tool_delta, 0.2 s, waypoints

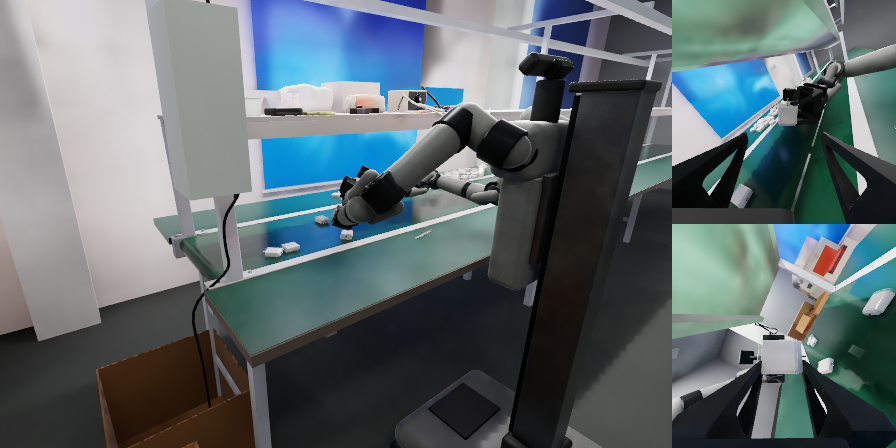R 163 292 1328, -88 -19 -43, -34 89 30, 47. L 103 273 1228, 43 -10 90, 83 42 -36, 89. Camera 442, 0 31 95, 100 0 0

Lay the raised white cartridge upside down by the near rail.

R486476521516508514455 L502503521499506502501
